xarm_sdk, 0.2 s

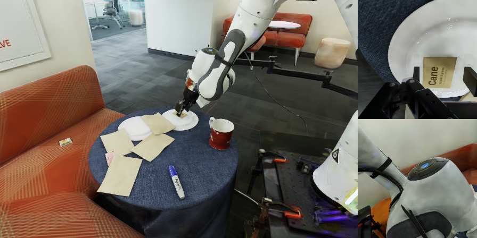R 541 -363 34, 31 -15 -94, 47 88 1, 63. Camera 374 494 579, 18 -81 -56, -97 -22 2
arm.set_servo_cartesian([540.8, -363.3, 34.3, 179.1, 20.4, 151.4])
arm.set_gripper_position(600)

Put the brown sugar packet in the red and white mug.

arm.set_servo_cartesian([544.4, -366.4, 22.2, 179.7, 20.9, 151.9])
arm.set_gripper_position(595)
